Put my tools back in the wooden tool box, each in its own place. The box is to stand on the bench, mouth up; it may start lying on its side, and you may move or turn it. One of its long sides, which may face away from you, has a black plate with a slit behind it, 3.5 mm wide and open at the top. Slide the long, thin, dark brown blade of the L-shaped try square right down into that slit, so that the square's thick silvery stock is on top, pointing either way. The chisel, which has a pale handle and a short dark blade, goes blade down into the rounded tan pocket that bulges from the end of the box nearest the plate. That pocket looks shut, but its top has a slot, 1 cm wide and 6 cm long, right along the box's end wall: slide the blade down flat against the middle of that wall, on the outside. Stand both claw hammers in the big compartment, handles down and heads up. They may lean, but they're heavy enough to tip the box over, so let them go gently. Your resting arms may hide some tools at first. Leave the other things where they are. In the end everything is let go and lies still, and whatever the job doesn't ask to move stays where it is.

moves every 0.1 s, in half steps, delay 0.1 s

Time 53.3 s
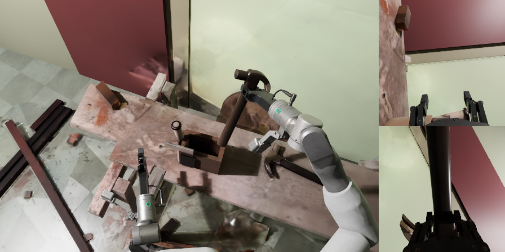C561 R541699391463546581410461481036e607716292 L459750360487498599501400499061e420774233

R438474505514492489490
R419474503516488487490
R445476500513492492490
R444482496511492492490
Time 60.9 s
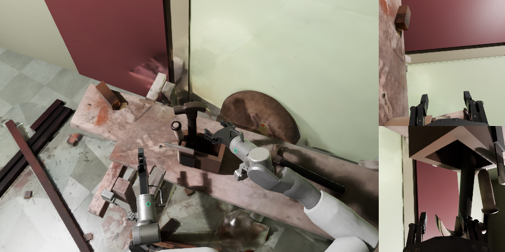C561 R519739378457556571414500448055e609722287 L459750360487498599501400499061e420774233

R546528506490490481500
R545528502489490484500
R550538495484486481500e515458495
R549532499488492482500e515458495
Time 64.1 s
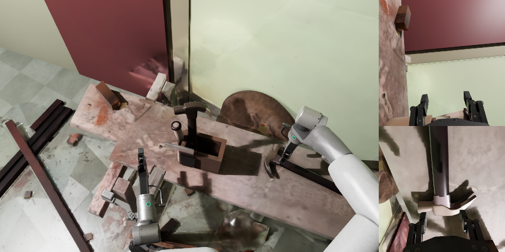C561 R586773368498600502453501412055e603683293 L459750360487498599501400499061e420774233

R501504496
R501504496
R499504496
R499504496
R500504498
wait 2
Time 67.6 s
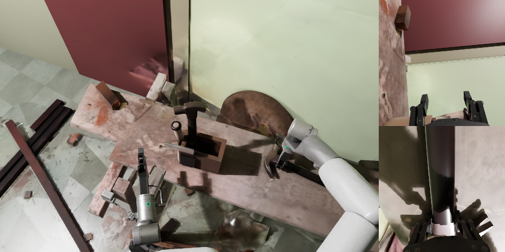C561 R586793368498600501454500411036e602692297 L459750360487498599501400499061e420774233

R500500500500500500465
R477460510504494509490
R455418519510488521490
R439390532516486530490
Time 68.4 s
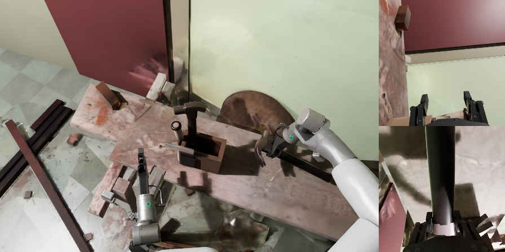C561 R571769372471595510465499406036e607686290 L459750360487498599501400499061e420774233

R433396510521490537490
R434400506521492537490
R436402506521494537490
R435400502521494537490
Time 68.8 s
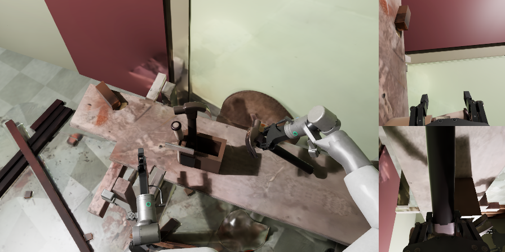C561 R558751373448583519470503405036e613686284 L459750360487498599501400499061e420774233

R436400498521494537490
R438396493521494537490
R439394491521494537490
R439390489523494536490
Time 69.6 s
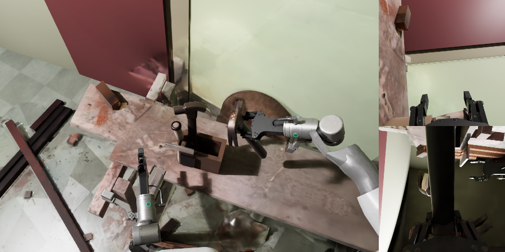C561 R533713368414541531473514405036e620690273 L459750360487498599501400499061e420774233

R452392470523494536490
R456410470519494537490
R457426467517492538490
R471462475511494528490
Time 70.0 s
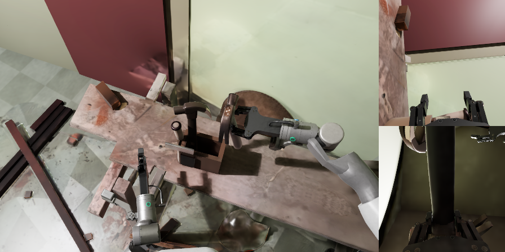C561 R523695362406514530473520406036e622692270 L459750360487498599501400499061e420774233

R483488485506496519490
R490500492503498514490
R491500494503498514490
R491498494503498514490
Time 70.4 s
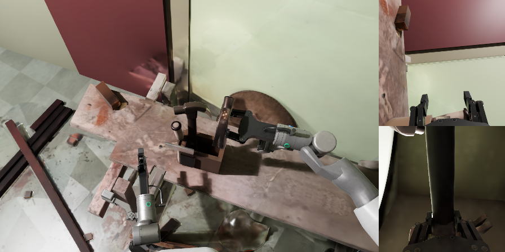C561 R519693359404501527473520406036e622694270 L459750360487498599501400499061e420774233

R491498494502498512490
R493498493502498512490
R495496497501500508490
R498494500
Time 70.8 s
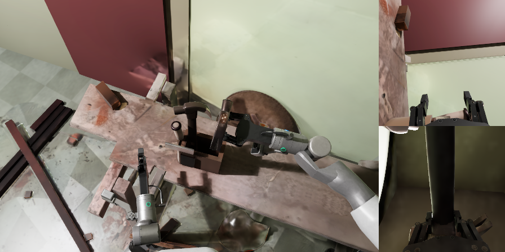C561 R518694357404494526473519406036e622696270 L459750360487498599501400499061e420774233

R500490500
R502490502
R500490502
R500490502
R502492502
R502494500
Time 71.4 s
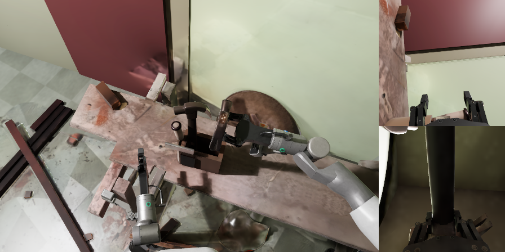C561 R518694357404493526473519406036e622696270 L459750360487498599501400499061e420774233

R500494500
hold
hold
hold
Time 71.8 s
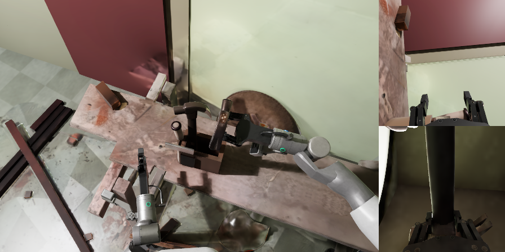C561 R518694357404493526473519406036e622696270 L459750360487498599501400499061e420774233

hold
R502516500
R504532499
R504548499500500500490
R504552499500500500490
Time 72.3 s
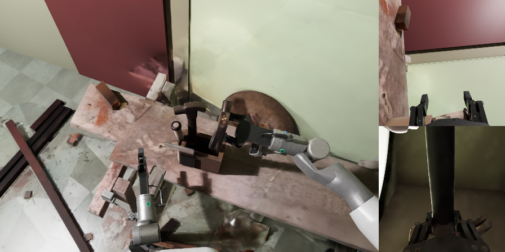C561 R518696357404492526473520406036e622696270 L459750360487498599501400499061e420774233

R505564503
R505578507
R504586509
R501582506
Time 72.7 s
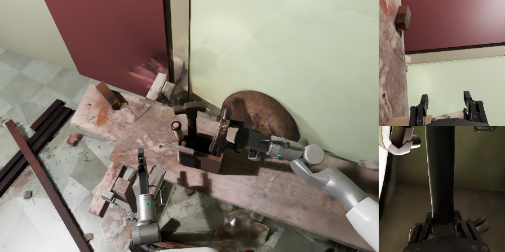C561 R519707358404491526472521406036e622699271 L459750360487498599501400499061e420774233

R501572506
R503562504
R502550502
R500542500
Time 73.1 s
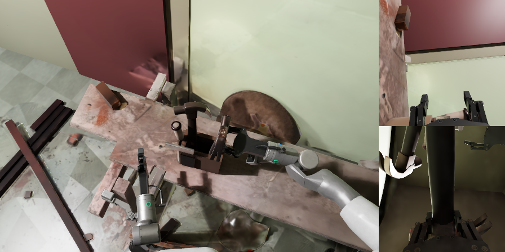C561 R520719359404491526472521406036e621701274 L459750360487498599501400499061e420774233

R498530500
R498526500
R500524500e498514502
R500526500e498516502
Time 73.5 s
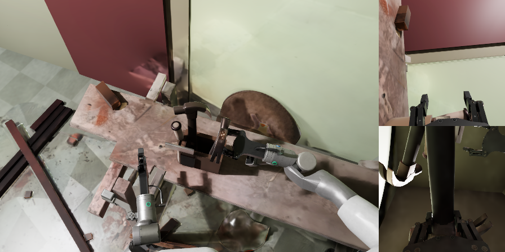C561 R520723360404491526472521406036e620702275 L459750360487498599501400499061e420774233

R500522500
R498520500
R498520498
R500518498
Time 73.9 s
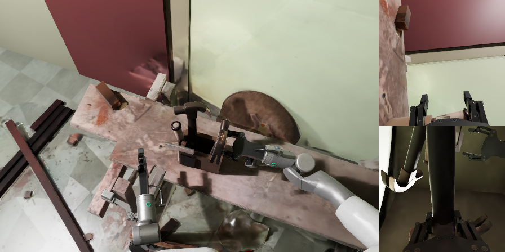C561 R520726360404491527472521406036e620704276 L459750360487498599501400499061e420774233

R500514498
R500510498
R497508496
R497508496
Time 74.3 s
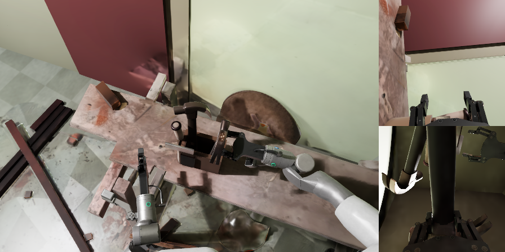C561 R520727361404492527472521406036e620704276 L459750360487498599501400499061e420774233

R498506498
hold
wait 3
R500500500500500500527
R500500500500500500527
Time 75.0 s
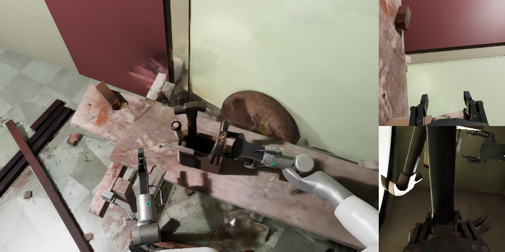C561 R520728360404492526473520406037e619704277 L459750360487498599501400499061e420774233

R500500500500500500524
R500504498500500500507
R500504498
R500504500
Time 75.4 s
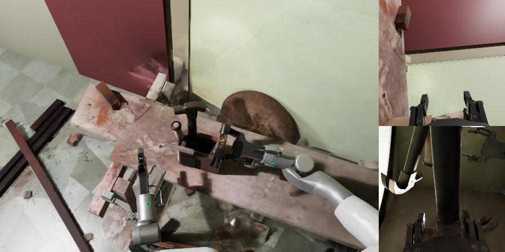C561 R520727360404491526472521406062e620704276 L459750360487498599501400499061e420774233

R500506498
R529510491
R558512485
R548510493
R545494492
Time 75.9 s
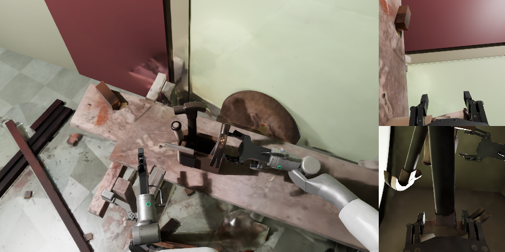C561 R526729358404491526473521406062e621704273 L459750360487498599501400499061e420774233

R554480484
R561444487
R551414489
R544396488
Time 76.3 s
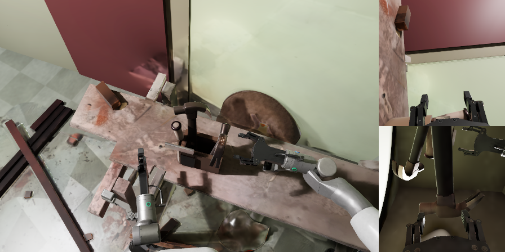C561 R536723356404492526473519406062e624703266 L459750360487498599501400499061e420774233

R544398488
R527434493
R510472498
hold
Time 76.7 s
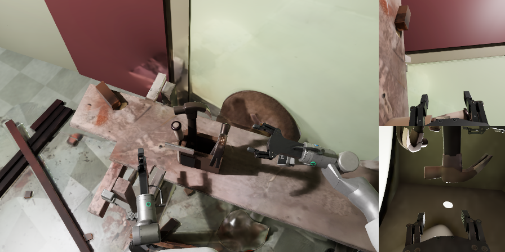C561 R542708354404491527472521406062e626701259 L459750360487498599501400499061e420774233

hold
hold
hold
hold
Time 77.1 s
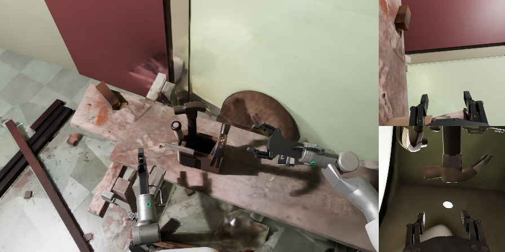C561 R542708354404491526472521406062e626701259 L459750360487498599501400499061e420774233

hold
hold
hold
hold
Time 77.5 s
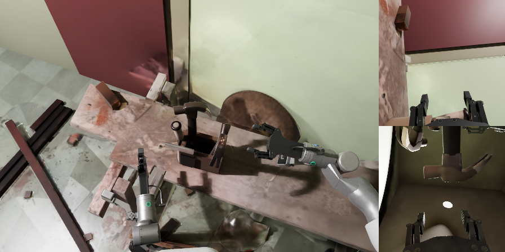C561 R542708354404491526472521406062e626701259 L459750360487498599501400499061e420774233

hold
hold
hold
hold
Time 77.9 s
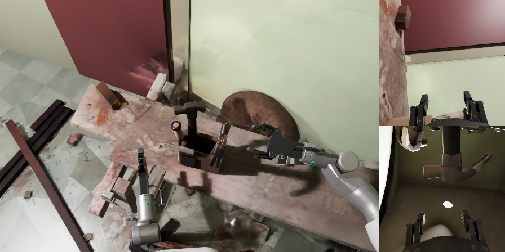C561 R542708354404491526472521406062e626701259 L459750360487498599501400499061e420774233

done
